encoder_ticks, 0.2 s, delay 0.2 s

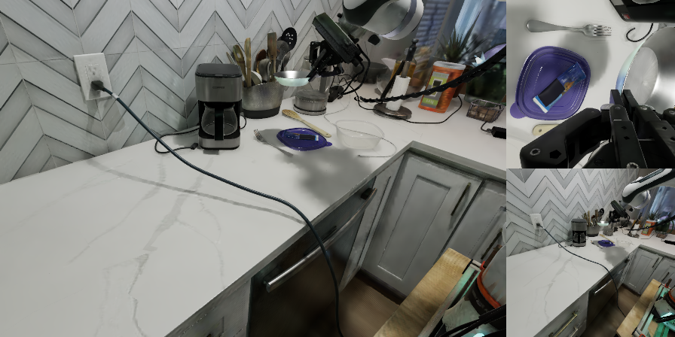R joints -12 -8 1 -120 18 143 59, 638 -84 253, 54 10 -83, 82 13 55, 2. Camera 59 606 464, 65 -54 -53, -61 -79 5
1917,1953,2061,688,2251,3676,2717,2

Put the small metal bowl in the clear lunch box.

1866,1925,1971,611,2290,3648,2559,0
